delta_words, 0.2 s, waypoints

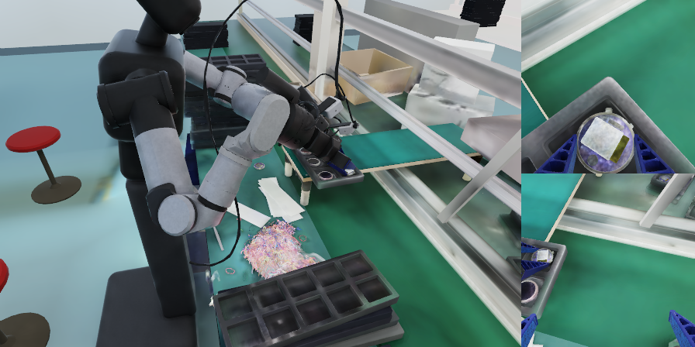R 196 441 699, 72 57 39, 49 -2 -87, 103. L 286 621 902, 67 68 -31, -40 -1 -91, 44. Camera 787, 0 58 82, 100 0 0

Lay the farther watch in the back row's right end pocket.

L right 1 down 5 away 3 tipaway 1 close 44
